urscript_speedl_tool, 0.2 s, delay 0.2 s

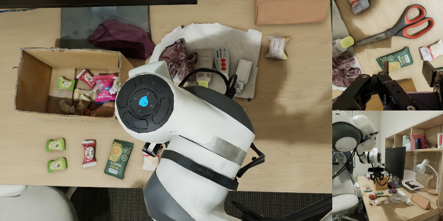R -99 729 98, -4 100 6, -50 3 -87, 54. Camera 868, -15 97 17, 99 15 0

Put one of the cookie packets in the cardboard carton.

speedl(in_tool([0.099, -0.001, 0.052, -0.06, 0.07, -0.44]), a=5)
rq_move(98)
